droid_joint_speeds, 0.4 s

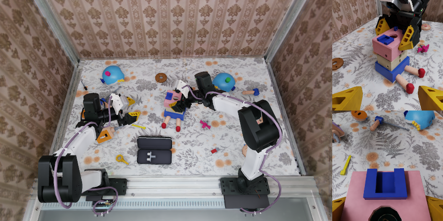R joints 24 106 65 1 -42 -30, 376 -6 132, 22 85 -48, 97 -25 1, 70. L joints -1 70 32 7 59 29, 297 161 186, 43 -86 -27, -90 -44 -1, 56. Camera -154 6 958, 49 2 -87, 0 -100 -3

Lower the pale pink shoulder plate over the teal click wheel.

[0.00, 0.02, 0.01, -0.01, 0.01, -0.01, 0.68, 0.00, 0.00, 0.00, 0.00, 0.00, 0.00, 0.39]
